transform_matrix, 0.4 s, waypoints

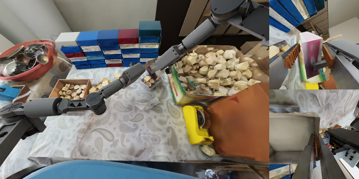R 541 -25 184, -9 60 -79, -76 48 44, 2. L 563 10 189, 75 -64 -14, -18 -40 90, 42. Base. Head 7 60. Camera 227 9 541, 49 11 -87, 13 -99 -5
right matrix: -0.644 -0.760 -0.087 0.541 -0.643 0.475 0.601 -0.025 -0.415 0.443 -0.795 0.184; gripper: 0.002
left matrix: 0.632 -0.180 0.754 0.563 0.651 -0.405 -0.642 0.010 0.421 0.897 -0.139 0.189; gripper: 0.042
base: 0.000 0.000 0.000
head: 0.128 1.048

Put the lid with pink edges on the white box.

right matrix: -0.645 -0.759 -0.088 0.541 -0.643 0.476 0.601 -0.025 -0.414 0.444 -0.795 0.184; gripper: 0.000
left matrix: 0.631 -0.183 0.754 0.563 0.650 -0.405 -0.643 0.010 0.423 0.896 -0.137 0.190; gripper: 0.033
base: 0.000 0.000 0.001
head: 0.128 1.049
